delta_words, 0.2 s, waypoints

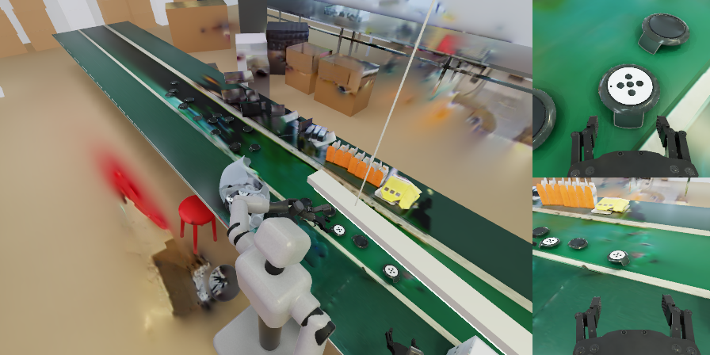R 512 1111 268, 47 24 85, 88 -3 -48, 72. L 381 1309 901, 82 57 -6, -8 0 -100, 68. Camera 1348, 0 70 71, 100 0 0

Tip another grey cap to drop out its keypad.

L left 1 down 1 tipaway 0 close 1
